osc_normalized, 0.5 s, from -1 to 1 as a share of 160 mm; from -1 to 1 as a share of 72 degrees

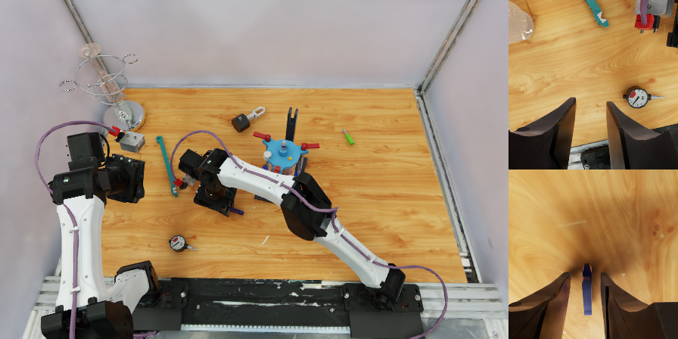R 251 117 14, 4 12 -99, 95 -32 0, 29. L 217 325 202, 56 -15 -82, -26 -97 0, 26. Camera -163 7 962, 50 3 -86, 2 -100 -2

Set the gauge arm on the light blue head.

[0.001, -0.002, 0.006, 0.007, -0.001, 0.000, 1.00, 0.000, 0.000, 0.000, 0.000, 0.000, 0.000, 0.45]
